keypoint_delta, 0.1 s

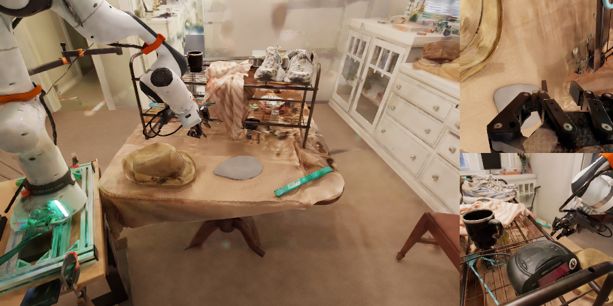R -100 508 893, 30 82 49, 38 -57 73, 42. Camera 675, 0 57 82, 100 0 0

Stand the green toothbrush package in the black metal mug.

R546516483506514467506492515
